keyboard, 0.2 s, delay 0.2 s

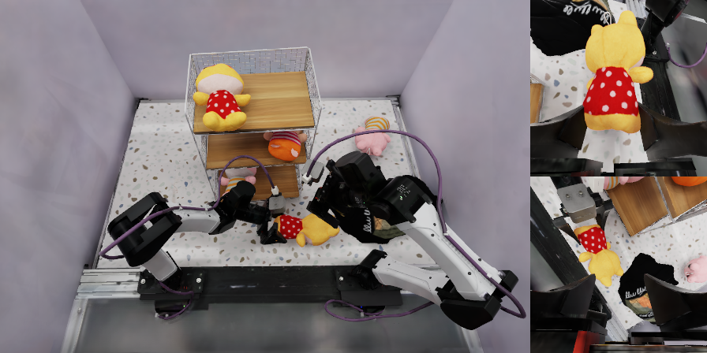R 155 728 318, -49 79 38, 44 -16 88, 88. L 50 899 297, 93 36 -12, -4 -23 -97, 77. Camera 980, -1 88 47, 100 1 0

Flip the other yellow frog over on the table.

R> d1 s1 L> d1 r3 s7 k8 q2 j1 x41
